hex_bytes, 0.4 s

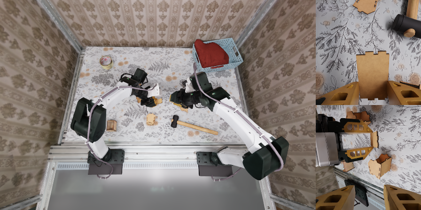R 84 661 250, -68 72 12, 71 69 -16, 29. L -9 760 287, 65 75 -12, 1 -17 -99, 30. Camera 850, 1 94 33, 100 -1 0

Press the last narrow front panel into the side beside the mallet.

8078058DA7EC7FA7FFB398108DB8037BC89490EC9E
